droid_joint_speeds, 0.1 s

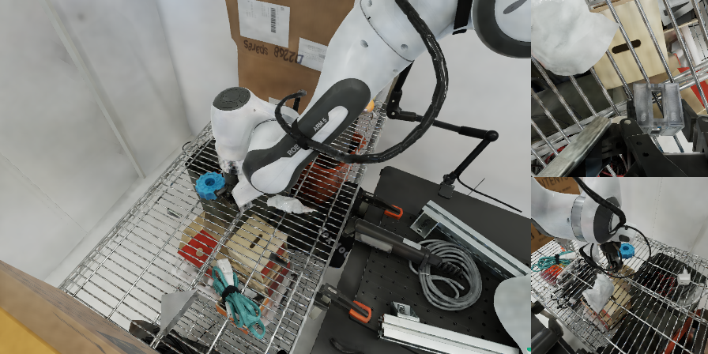R joints -19 54 22 -99 -32 147 46, 643 22 13, -1 1 -100, 40 92 1, 41. Camera 366 364 693, 31 -52 -79, -86 -51 0

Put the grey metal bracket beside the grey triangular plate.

[-0.03, -0.10, 0.03, -0.07, 0.01, -0.02, 0.01, 0.99]
